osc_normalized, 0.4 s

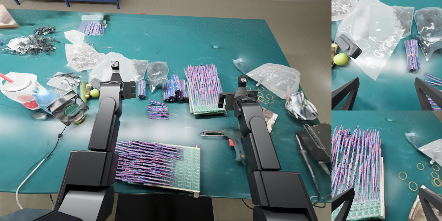R 607 -276 132, 83 -9 -55, 0 -99 16, 99. L 618 212 137, 67 12 -73, 10 -99 -7, 86. Base. Camera 219 24 651, 50 -1 -87, 2 -100 3

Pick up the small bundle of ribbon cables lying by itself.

[0.000, 0.000, 0.000, 0.000, 0.000, 0.000, -0.98, 0.071, -0.310, -0.035, -0.111, 0.326, 0.133, -0.55, 0.000, 0.000, 0.000]
